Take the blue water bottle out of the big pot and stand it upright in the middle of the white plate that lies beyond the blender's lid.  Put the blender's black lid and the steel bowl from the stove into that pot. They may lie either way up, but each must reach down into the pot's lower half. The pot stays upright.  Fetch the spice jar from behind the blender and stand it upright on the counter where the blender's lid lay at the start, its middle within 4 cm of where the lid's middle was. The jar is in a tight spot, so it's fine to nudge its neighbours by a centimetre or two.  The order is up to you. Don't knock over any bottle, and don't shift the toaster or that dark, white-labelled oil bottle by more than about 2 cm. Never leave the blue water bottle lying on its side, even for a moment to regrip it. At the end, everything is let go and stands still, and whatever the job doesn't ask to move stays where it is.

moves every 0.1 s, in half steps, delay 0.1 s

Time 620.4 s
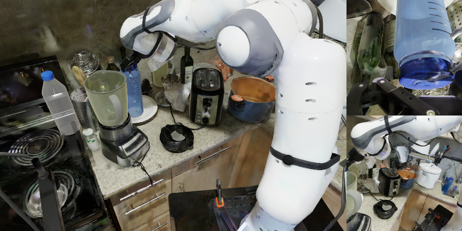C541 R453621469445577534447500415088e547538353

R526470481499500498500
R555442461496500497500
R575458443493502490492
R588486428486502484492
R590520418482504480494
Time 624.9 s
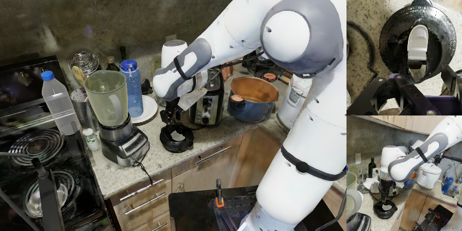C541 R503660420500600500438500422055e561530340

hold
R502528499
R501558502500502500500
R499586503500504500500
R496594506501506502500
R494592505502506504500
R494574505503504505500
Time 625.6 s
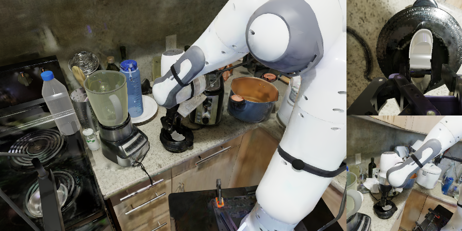C541 R504670420503600499437501423055e557532344

R491556504503504507500
R491536504503504507500
R491520504503504507500
R492510502503502507500
R491504504503502507500
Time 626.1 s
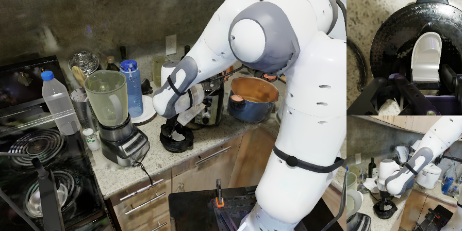C541 R504679420503600499436501423055e552535350

R493502503503502507500
R493502503503502507500
R493502503503502507460
R496504500503502505460
R498504496502500504460
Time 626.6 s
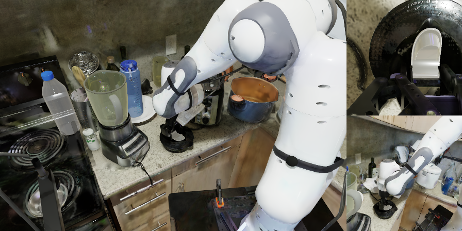C541 R503679421501600500435500424048e552535350

R502504495501498502460
R502502495500498500460
R504502494500498500460
R504502494500498500460
R504502494
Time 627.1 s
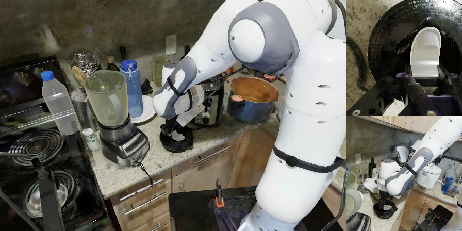C541 R503679421500600501435500424040e552535350

R504502494
R504502494
R505502496
R503458496
R503414496
R505368497497506499490
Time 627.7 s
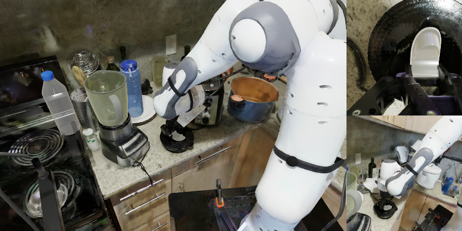C541 R503679421499600500435500424040e553534349

R506332504499510498490
R506358508502510499490
R515354513504518498490
R524354513502524495490
R532342516502534495490
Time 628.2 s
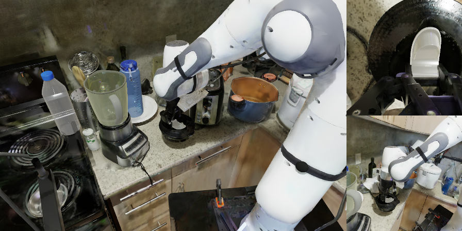C541 R503659419498600499432498426040e563529338

R533328520502542495490
R538324520502546495490
R540326519504546494490
R533372518504534494490
R523416516504522494490
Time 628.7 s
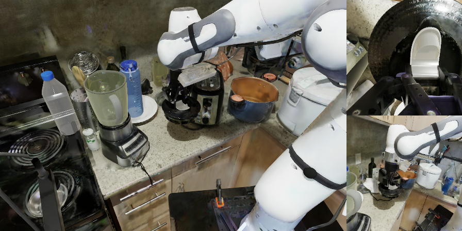C541 R508633420497600498418497443040e573527328

R515454513503514492490
R510472513502510490490
R509476515502508490490
R509476515503508492490
R508478516502506495490
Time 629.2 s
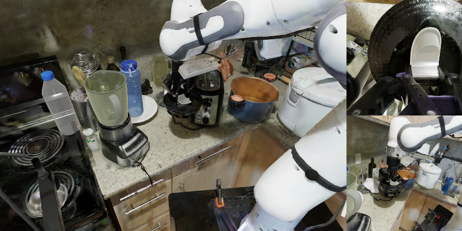C541 R510628420498600499415498448040e575526324

R504482514
R502490508
R500498504
hold
R499504498
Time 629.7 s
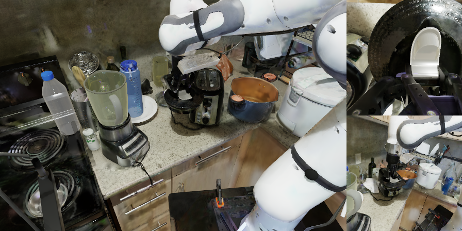C541 R511625422500600500413500450040e575526325

hold
hold
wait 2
R526498512500506500490
R554498526500514500490
R577498537500520500490
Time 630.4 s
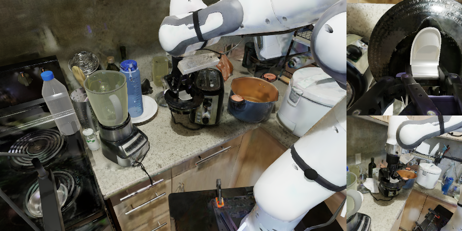C541 R512625423500600500413500451040e574527325

R589498540501522502490
R593498538501522502490
R591498535501522502490
R589498534501522502490
R587498535501522502490
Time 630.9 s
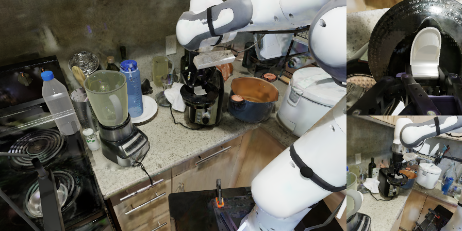C541 R528626431501600500407501464040e576527326

R587496535501522502490
R586496537501522502490
R585498540501522502490
R586500542500522500490
R585502544500522500490
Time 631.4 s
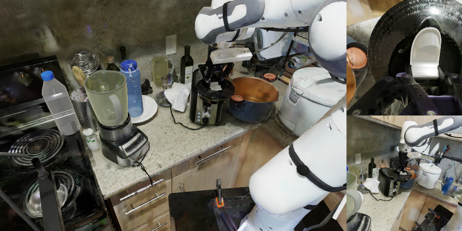C541 R545625438500600500402500478040e577527326

R585504549500522500490
R583504550500522500490
R584506552500522500490
R583508554500522500490
R581508555498520501490
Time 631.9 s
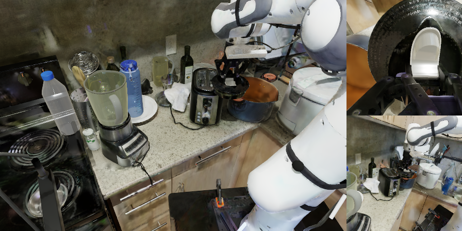C541 R562625446500600500400500492040e577527330

R578510559498520501490
R576510559499518503490
R574512558499518503490
R573512561500518504490
R571514562498516505490
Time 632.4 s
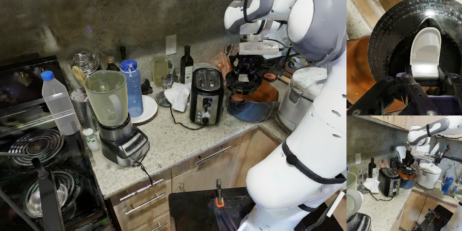C541 R579626455502600500400502506040e576528339

R572514564498514505490
R571514566498514505490
R571514568500512504490
R571514568500512504490
R568526565500512504490
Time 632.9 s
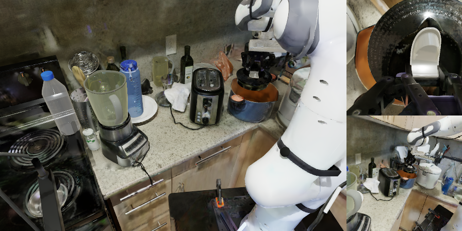C541 R594628465502600500402502518040e576532350

R567538564498510505490
R564548563498510505490
R545568550500506504490
R528582536
R513592527
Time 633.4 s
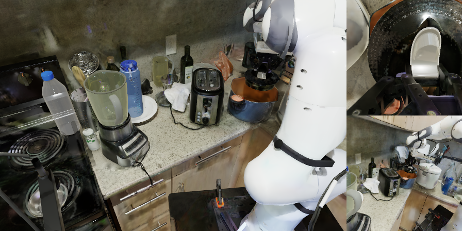C541 R606636474501600499404502527040e576537362

R505598524
R500600520505498502490
R498600514506498504490
R496600511506496504490
R497600508506496504490
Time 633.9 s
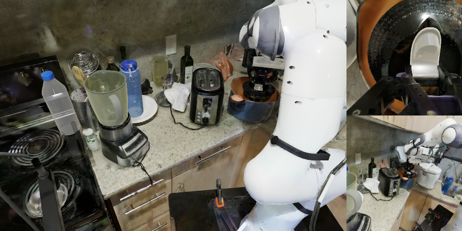C541 R607654476502600497404503527040e575543371

R498600505506496504490
R498592505508498503490
R498584505508498503490
R498566505508498503490
R498550505506496504490
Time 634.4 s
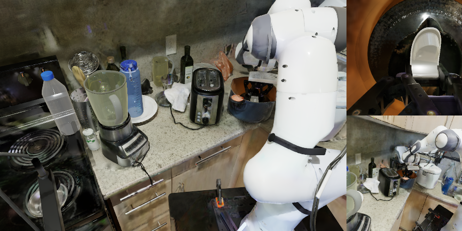C541 R607672476502600497404502527040e575549378

R500532504508496503490
R501520506508496503490
R501508506508498503515
R498504505508498503515
R498502505508498503515
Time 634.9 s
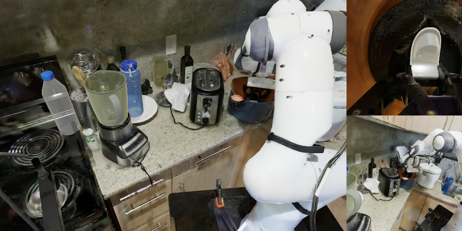C541 R607678476502600497404502527042e575551380

R498502505506498504510
R499502503506498504500
R499502503506498504500
R500502500505498502500
hold
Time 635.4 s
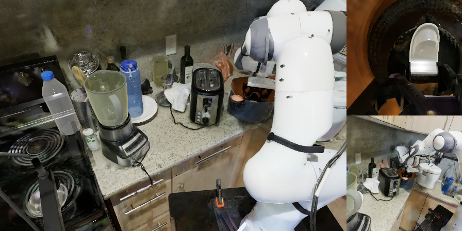C541 R607678477501600499404501527055e575551380

R497502495
R497500495
R496498497
R496450497
R497404499
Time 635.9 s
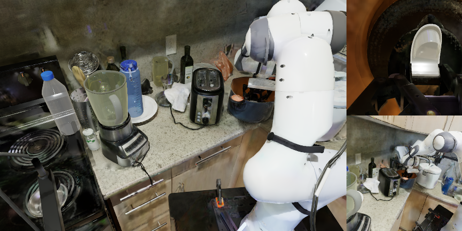C541 R607678477500600500403500526055e575551379

R496364495
R499342487
R494338474495500498500
R491342467492502497500
R478354453491504495500
